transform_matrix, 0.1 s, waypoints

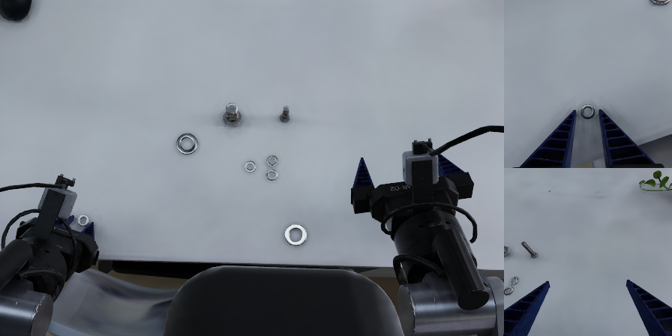R 343 -218 118, 80 12 -58, 16 -99 1, 103. L 245 276 12, 53 -15 -84, -29 -96 -1, 32. Camera 132 -5 1137, 18 0 -98, 3 -100 0
right matrix: 0.573 0.163 0.803 0.343 0.107 -0.987 0.124 -0.218 0.812 0.015 -0.583 0.118; gripper: 0.103
left matrix: 0.800 -0.290 0.526 0.245 -0.247 -0.957 -0.153 0.276 0.547 -0.008 -0.837 0.012; gripper: 0.032

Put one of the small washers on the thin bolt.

left matrix: 0.799 -0.289 0.527 0.244 -0.245 -0.957 -0.154 0.276 0.549 -0.006 -0.836 0.010; gripper: 0.011
